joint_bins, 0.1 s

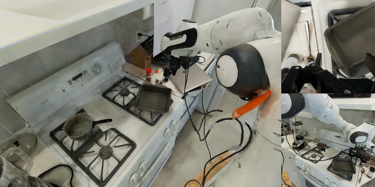R joints -13 15 -10 -108 12 127 -42, 594 -214 186, 10 9 -99, -23 97 7, 74. Camera 75 339 786, 59 -38 -71, -55 -83 -1

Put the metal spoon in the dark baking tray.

123 140 130 137 136 131 120 164
